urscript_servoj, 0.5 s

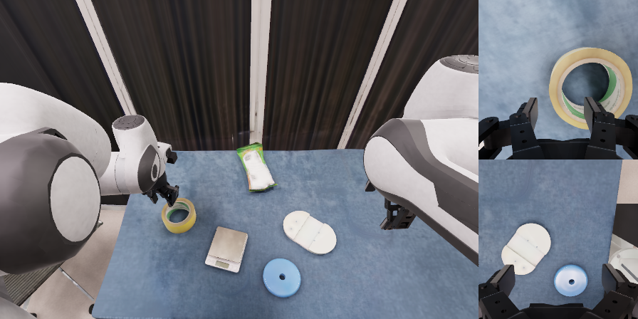R joints 0 -41 0 -153 -1 111 44, 329 -253 325, -1 -1 -100, -100 -2 1, 85. L joints 11 12 -6 -138 3 149 -27, 498 286 104, 0 0 -100, -27 -96 0, 46. Camera 31 38 828, 66 0 -75, -1 -100 -2
servoj([0.0066, -0.7132, -0.0050, -2.6644, -0.0163, 1.9448, 0.7696]) # right
rq_move(0) # right
servoj([0.1840, 0.2031, -0.1026, -2.4052, 0.0456, 2.6065, -0.4746]) # left
rq_move(116) # left

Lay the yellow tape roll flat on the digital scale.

servoj([0.1828, 0.3252, -0.0887, -2.3747, 0.0702, 2.6974, -0.4838]) # left
